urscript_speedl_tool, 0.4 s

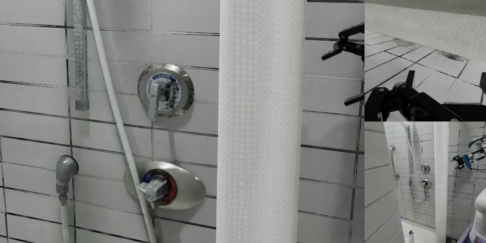R 271 182 996, -77 47 44, -48 -87 10, 88. Camera 637, 0 25 97, 100 0 0

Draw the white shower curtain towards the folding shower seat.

speedl(in_tool([-0.027, 0.058, 0.089, -0.14, -0.18, 0.24]), a=5)
rq_move(0)
